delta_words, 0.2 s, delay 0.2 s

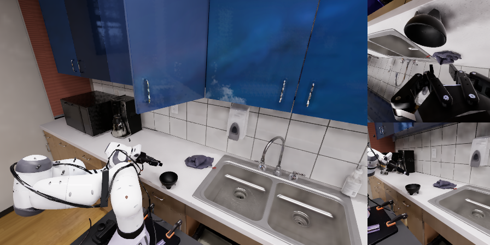R -157 734 995, 82 51 26, -43 26 86, 40. Camera 880, 0 41 91, 100 0 0

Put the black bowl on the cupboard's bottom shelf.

R left 7 down 10 away 9 ccw 2 tipleft 1 close 1
